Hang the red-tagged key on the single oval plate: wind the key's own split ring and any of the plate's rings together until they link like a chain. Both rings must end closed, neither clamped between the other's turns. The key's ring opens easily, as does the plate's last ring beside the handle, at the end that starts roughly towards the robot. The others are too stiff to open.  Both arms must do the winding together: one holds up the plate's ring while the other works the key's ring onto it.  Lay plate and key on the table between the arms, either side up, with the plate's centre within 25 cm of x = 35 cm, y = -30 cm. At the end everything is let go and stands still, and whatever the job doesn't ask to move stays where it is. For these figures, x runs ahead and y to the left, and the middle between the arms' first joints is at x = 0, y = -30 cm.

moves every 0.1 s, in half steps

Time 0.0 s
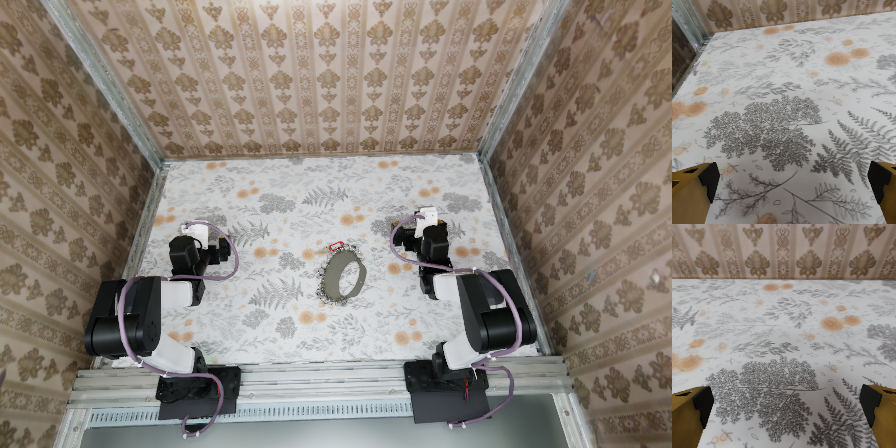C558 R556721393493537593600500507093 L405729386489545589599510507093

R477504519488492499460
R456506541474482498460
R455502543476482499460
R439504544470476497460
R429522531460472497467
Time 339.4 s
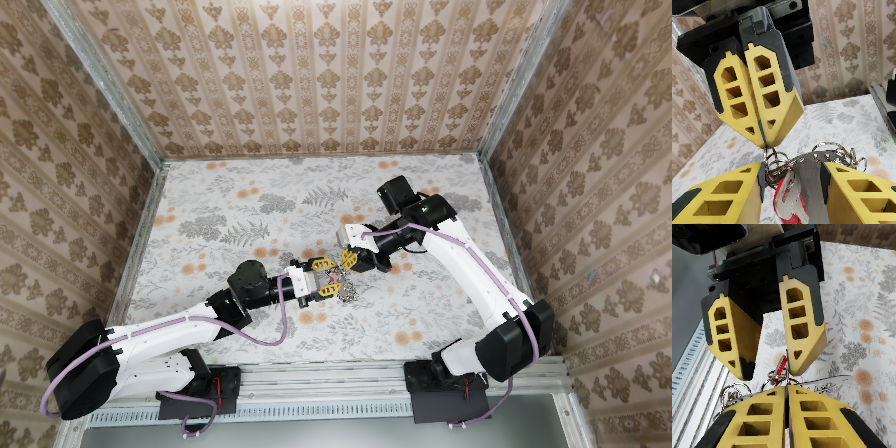C558 R504681338423561482476499597001 L502684335596507528525530408035

L499498506
L499498506
L499498506
L499498504
hold
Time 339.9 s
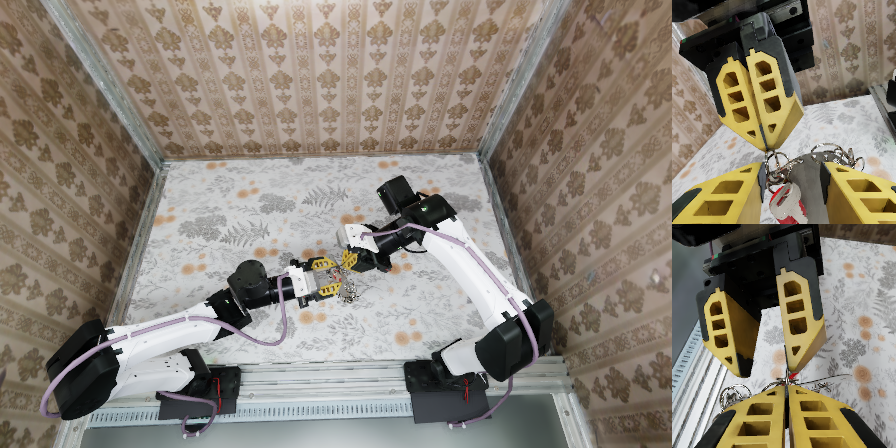C558 R504682339424563483477499597001 L502684335596506528525530408035

R499496494
R497496493
R497496493
R499496494
R499496496
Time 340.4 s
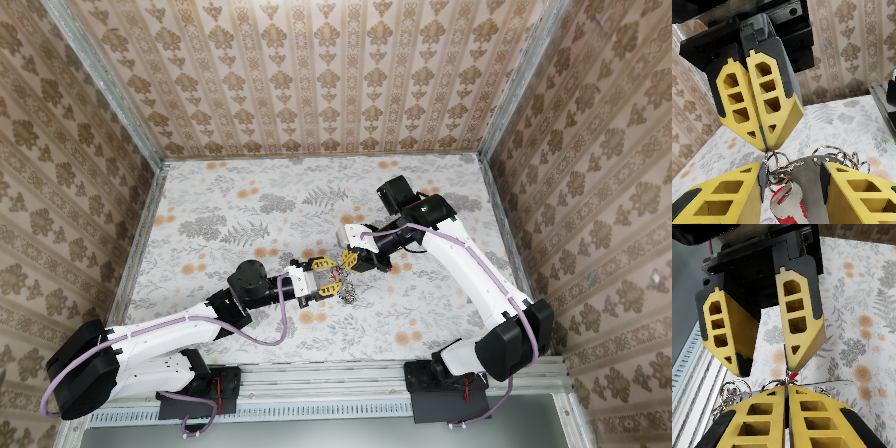C558 R504682339424563483477499597001 L502684335596506528525530408035

R499496496
R499496494
R499496496
R499496496
R498498498
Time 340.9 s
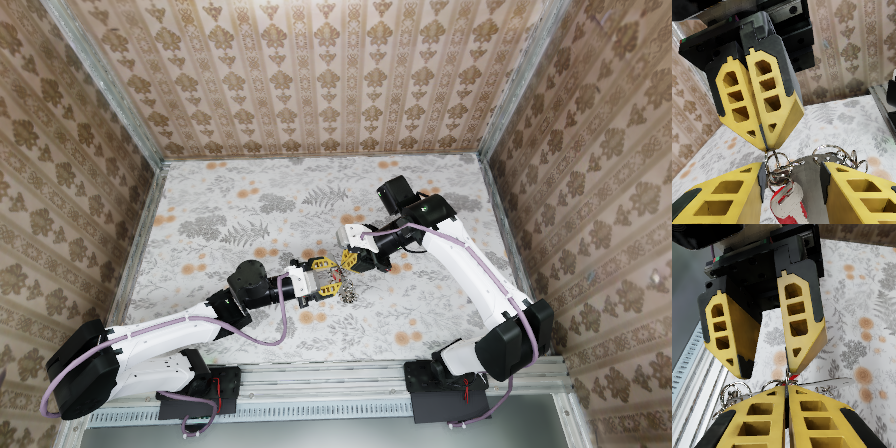C558 R504682339423562482477499597001 L502684335596506528525530408035

hold
hold
hold
hold
hold
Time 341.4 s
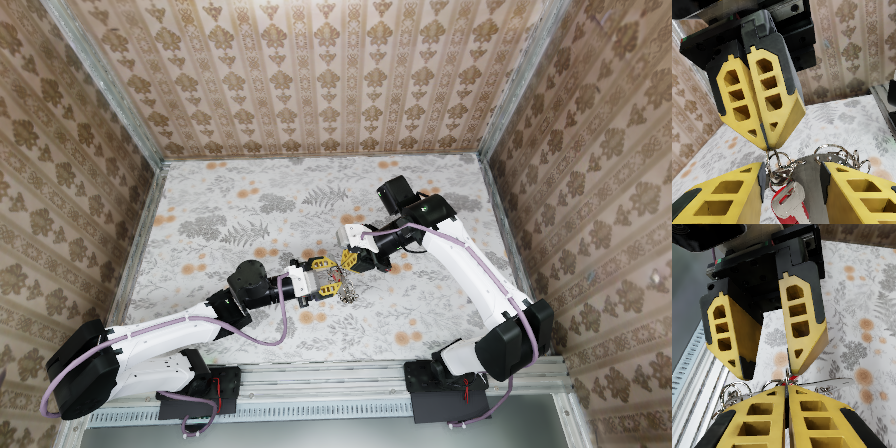C558 R504681338423561482476499597001 L502684336596506529525530408035

hold
hold
hold
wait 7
L489500495500500500506
L477500493500500500506
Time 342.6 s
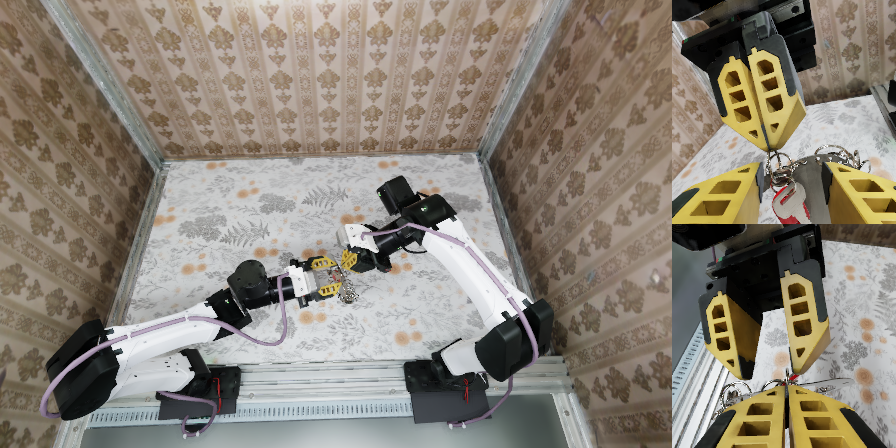C558 R504682338423562482476499597002 L502683335596506529526531408038

L456500486496498501500
L437512480492496506500
L420530482480492516500
L413542485470490524500
L431554489465492527500
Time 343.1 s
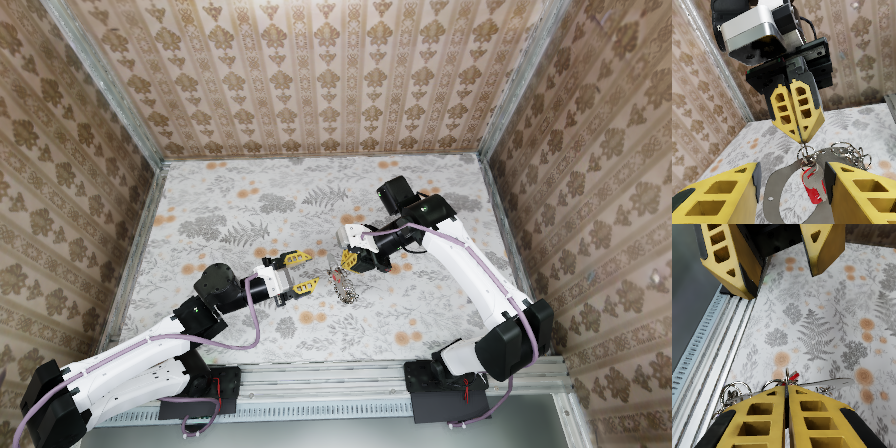C558 R504682338423562482476499597002 L488674334593502537535532412040

R497502503 L433562497458494530500
R494504509 L431560507457494529500
R493506511 L432544509459494526500
R490510518501500496499 L433536507460496522500
R484516527 L436538510458498521500
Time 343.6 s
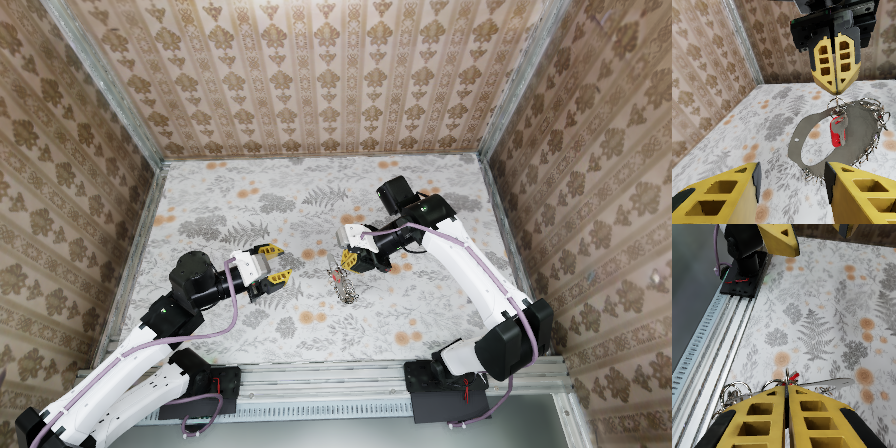C558 R504682339424562481476500597002 L473677341586519547543522413040

R481516531501500494499 L440542511461498520500
R475516539506500493499 L442546513461500520500
R471514549510500494499 L446550514461502520500
R468512550512500494499 L451552518461502518500
R466522562512500492499 L453554518462502516500
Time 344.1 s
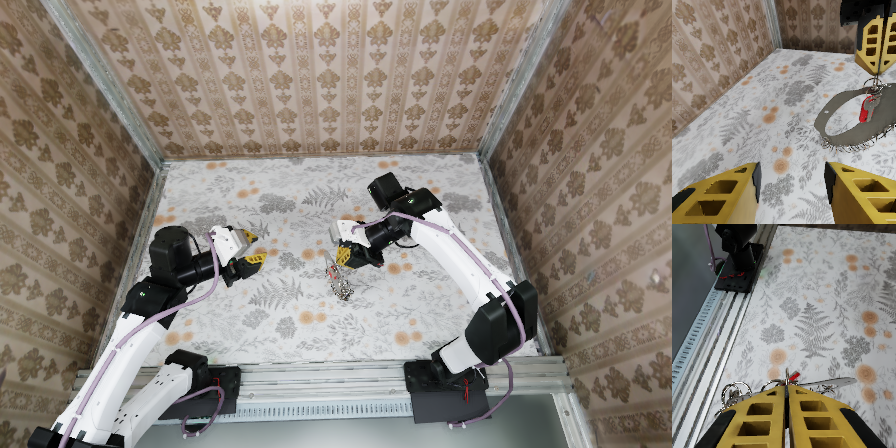C558 R501687343426564479476504597002 L458679350577535553553513416040

R460530569513500489499 L453552518462502514500
R466524560512500490499 L467542509469504509500
R467534564513502489499 L474538504472504508500
R468540571513502489499 L479536501472506506500
R469532563512502490499 L484530500475504503500
